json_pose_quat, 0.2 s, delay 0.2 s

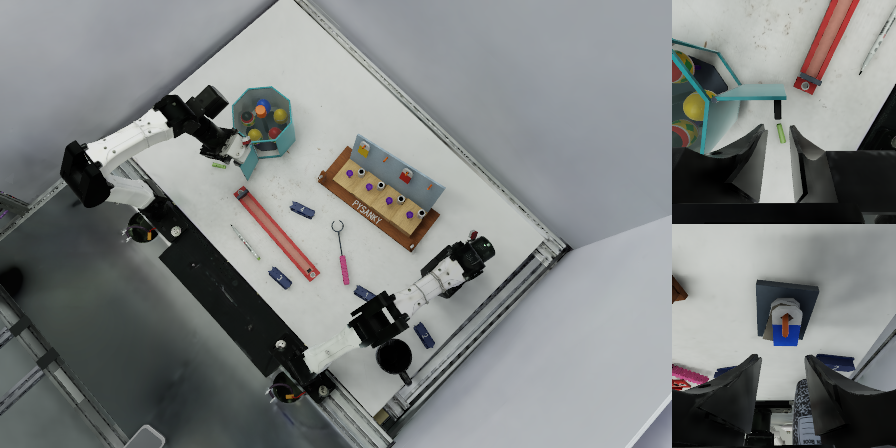R 411 -393 68, -2 1 -100, -5 -100 -1, 44. L 248 229 149, 17 -53 -83, -94 -34 3, 25. Camera 116 -321 1487, 15 16 -98, 72 -70 0
{"right": {"position": [0.411, -0.393, 0.068], "rotation": [0.003, -1.000, 0.023, 0.010], "gripper": 0.044}, "left": {"position": [0.248, 0.229, 0.149], "rotation": [0.177, 0.787, -0.544, 0.230], "gripper": 0.025}}

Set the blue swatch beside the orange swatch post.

{"right": {"position": [0.415, -0.396, 0.048], "rotation": [-0.001, -1.000, 0.028, -0.002]}, "left": {"gripper": 0.026}}
